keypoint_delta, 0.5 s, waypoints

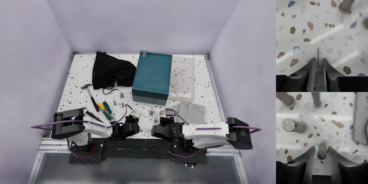R 152 936 300, -3 70 71, 100 0 4, 27. L -32 960 324, 41 59 70, 87 -1 -49, 13. Camera 979, -1 87 50, 100 1 0

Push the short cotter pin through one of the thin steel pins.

R500500499526500501472500499 L498503498492507498500505494
